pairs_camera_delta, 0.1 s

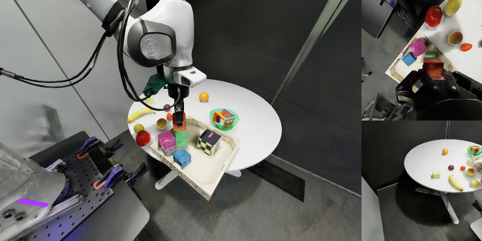R -6 -2 480, 1 78 63, -3 -63 78, 48. Camera 468, -2 -76 -65

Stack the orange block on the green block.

position x=+5 y=-1 z=+8 rotation rx=+1.9 ry=+0.6 rz=-0.1 grip=-40
